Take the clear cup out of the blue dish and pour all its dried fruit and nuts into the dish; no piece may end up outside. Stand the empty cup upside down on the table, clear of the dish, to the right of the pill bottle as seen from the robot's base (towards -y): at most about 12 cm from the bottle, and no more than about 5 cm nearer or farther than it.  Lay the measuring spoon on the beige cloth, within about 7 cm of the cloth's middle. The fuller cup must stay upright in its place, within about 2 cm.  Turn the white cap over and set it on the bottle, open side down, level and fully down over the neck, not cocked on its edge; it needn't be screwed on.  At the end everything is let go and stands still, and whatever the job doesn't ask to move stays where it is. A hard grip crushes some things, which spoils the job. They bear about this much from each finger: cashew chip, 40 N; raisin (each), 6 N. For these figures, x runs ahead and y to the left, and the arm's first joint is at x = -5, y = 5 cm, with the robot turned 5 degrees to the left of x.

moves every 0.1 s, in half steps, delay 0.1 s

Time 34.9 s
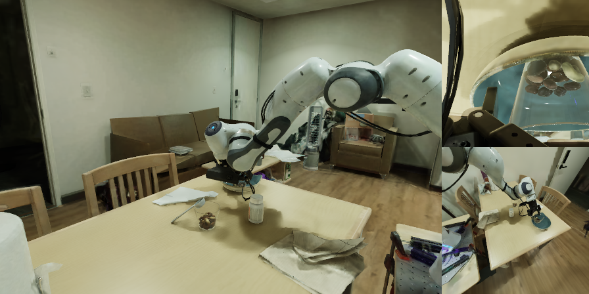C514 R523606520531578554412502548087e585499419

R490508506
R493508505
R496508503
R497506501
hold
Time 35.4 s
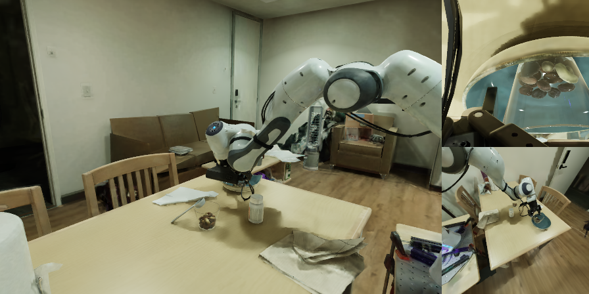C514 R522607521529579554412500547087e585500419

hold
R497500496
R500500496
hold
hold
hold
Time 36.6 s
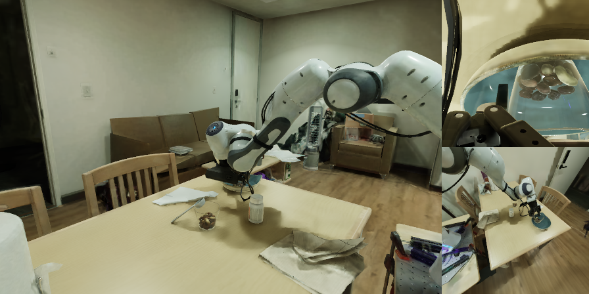C514 R522607521529579554412500547072e585500420

R501498498500500500460
R501498498500500500460
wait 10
R501474498498502499490
R501450498497504501490
R495434497487514509490
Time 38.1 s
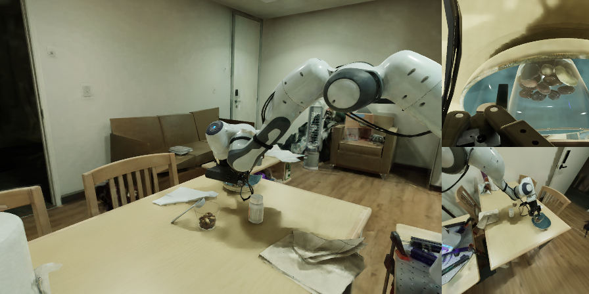C514 R521606521528580554412499547072e586500420

R489426495476524517490
R480426495462536526490
R474430498456544534490
R467442504452546538490
R462452508452548543490
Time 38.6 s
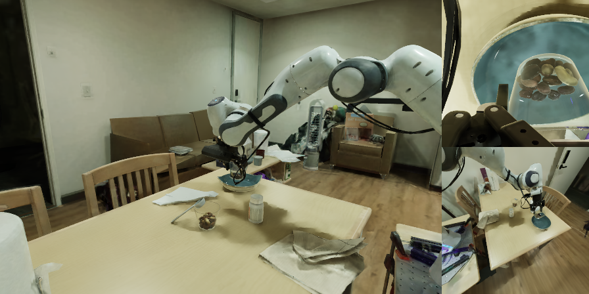C514 R519593519523592532423496564071e591496424

R462470514452546547490
R458486521454544551490
R460502527457542555490
R462512530460542558490
R464516531462538559490
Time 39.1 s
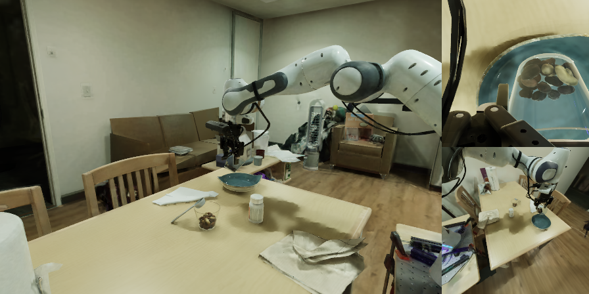C514 R513585520494600500447497585071e598498434

R466516532465534561490
R473518527470528561490
R480520521472522560490
R487522516473518558490
R494522513476514557490
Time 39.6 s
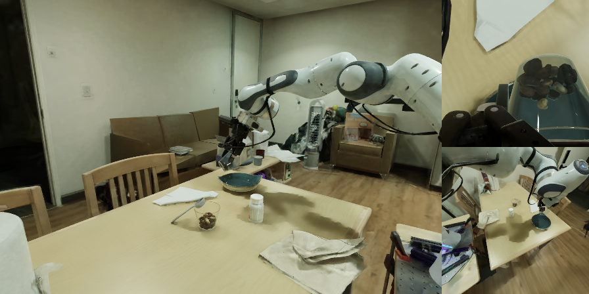C514 R508584525454587484465498593071e609499443

R500522513479512556490
R504524513479510555490
R510524512481508551490
R510524512483506547490
R512524513484506546490
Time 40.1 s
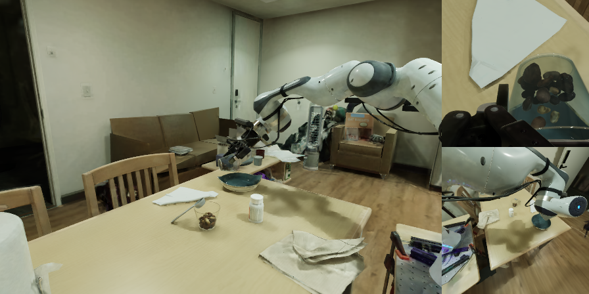C514 R508585527426563477470499595071e621502450

R513524513485504544490
R517524511483502543490
R520524510482502545490
R523522512481500547490
R524520514481500547490
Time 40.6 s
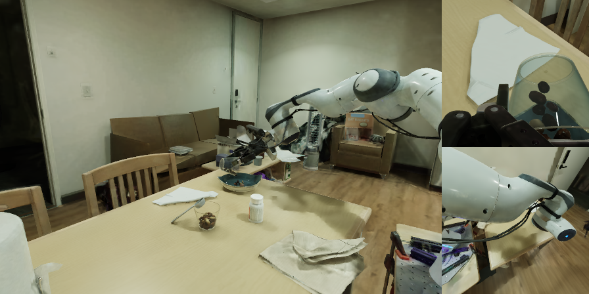C514 R511587527411538474471499596071e630509456

R522520518483502547490
R521520520483502547490
R517522520484502541490
R515522519485502535490
R509520518488502523490
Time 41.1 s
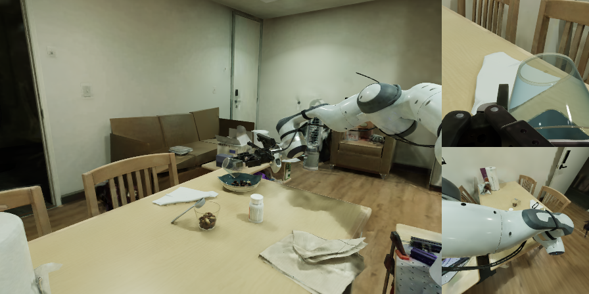C514 R515588528405512471471499596071e637520460

R505518516493502514490
R502516514495502506490
R502514510496500504490
R503516508
R505520507
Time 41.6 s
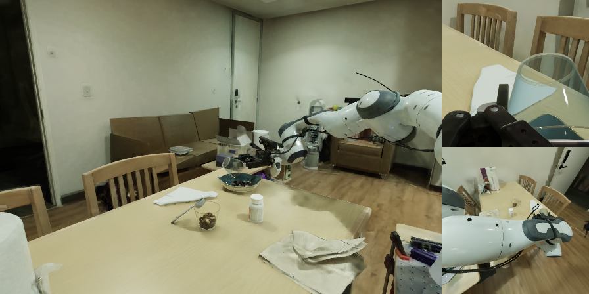C514 R515587529404504472472498596071e637526460

R504522506
R500520504
R499512502
R497506501
hold
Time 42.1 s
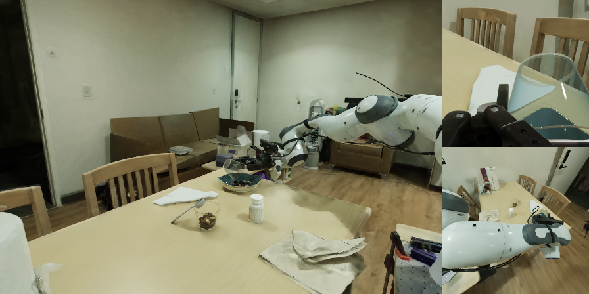C514 R516590530404502472472500596071e637530461

hold
hold
R504498497
R504500497
R504498497
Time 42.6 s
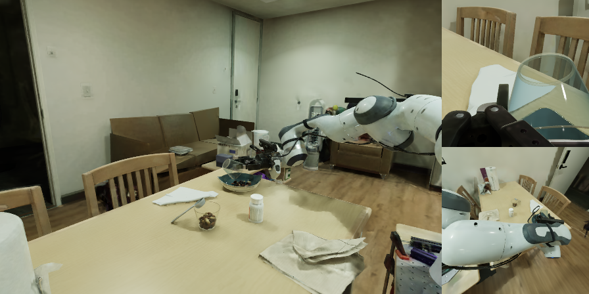C514 R515590530404502472472500596071e636530460

R504498497
R502496496
R502498496
R502498496
R502500496
R501500494
R500500496
hold
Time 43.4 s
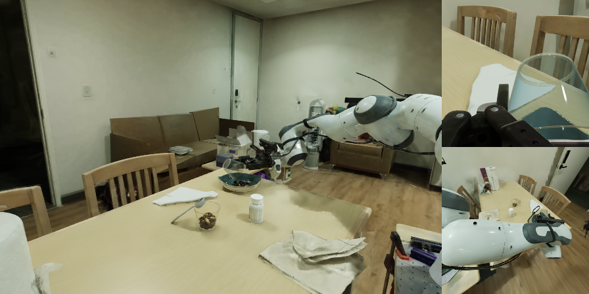C514 R516590530404503471471500596071e636530460

hold
hold
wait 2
R511480496503496495490
R521458493504492488490
R555448479510478471490
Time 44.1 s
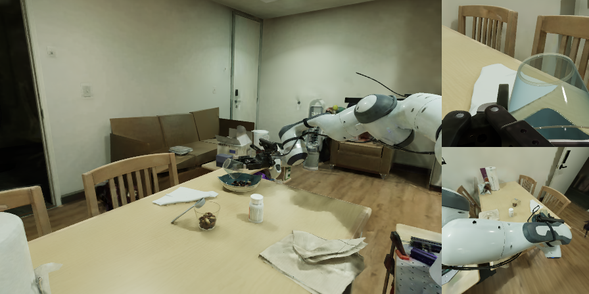C514 R516589530404503471471500596071e636527460

R587446465518466455490
R620468448526456444490
R639488440531452437490
R653516431534450436490
R657538427538448436490
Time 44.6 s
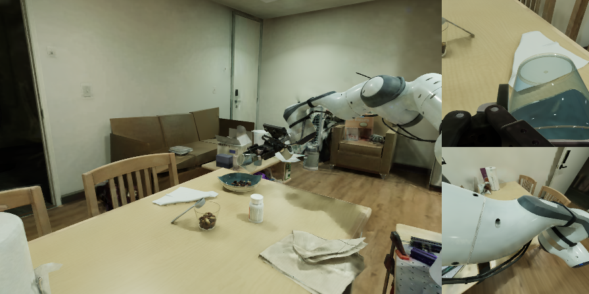C514 R533581525417532454451498587071e639511458

R653560427540450442490
R646572427541450449490
R621574433538456461490
R601574441534460468490
R572568455527470478490
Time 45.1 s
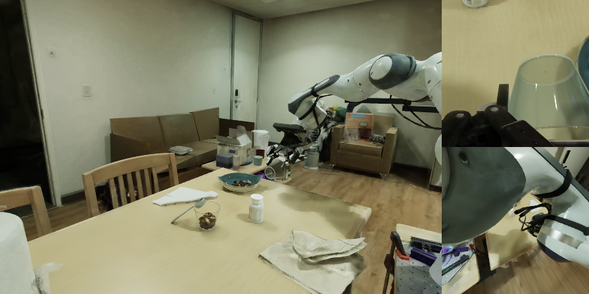C514 R562590515447565446430501571071e641494452

R548562466521478486490
R530556475515484492490
R520554483512486495490
R510552489511488496490
R504550493510488498490
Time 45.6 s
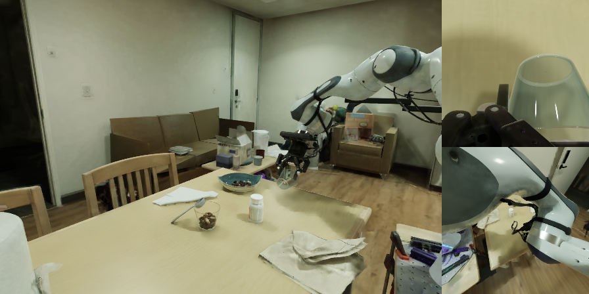C514 R572599510455573448425502566071e641489449

R496538496510488498490
R489528499507488499490
R486520502507490499490
R485518504507490499490
R485518504507490499490
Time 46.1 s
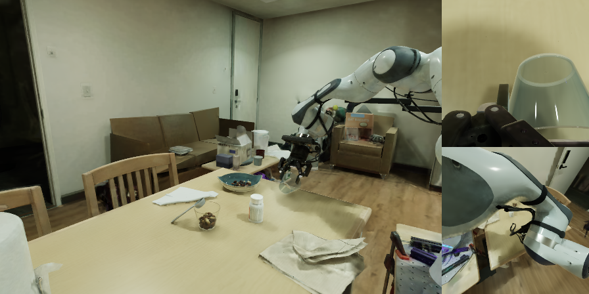C514 R574603509456573448425502566071e641489449

R485518504507490499490
R483516503507490499490
R485512504504494500490
R489508504
R495504506
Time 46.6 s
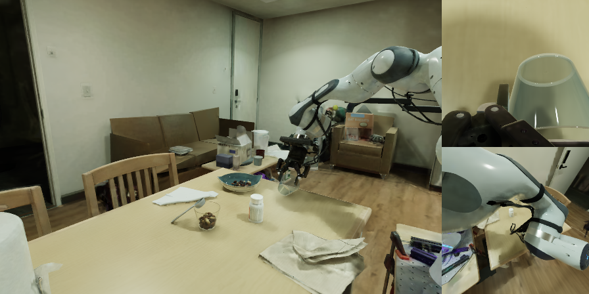C514 R573605508459576449422501563071e640489449

R501502507
R501498507
R502498505
hold
hold
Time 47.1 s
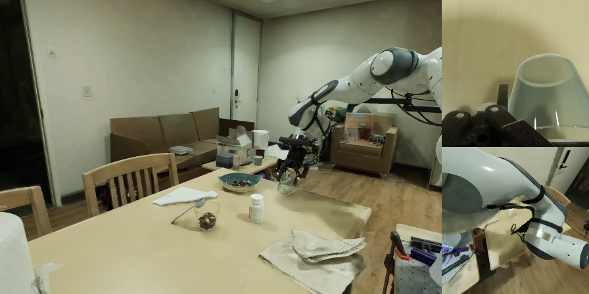C514 R572605509459576449422500563071e640490449

hold
R500498496
R500498496
R500498496
R500498496
R500498496
R502498496
hold
